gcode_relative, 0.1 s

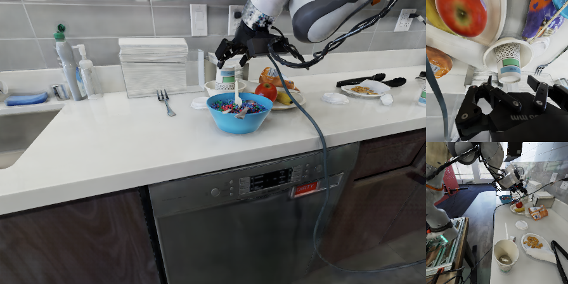R 786 218 122, 64 -1 -77, 3 100 2, 88. Camera 197 662 248, 73 -46 -50, -54 -84 0

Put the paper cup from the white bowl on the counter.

G91 G1 X1.2 Y0.0 Z-1.4 A0.2 B0.2 C0.0 S88.4
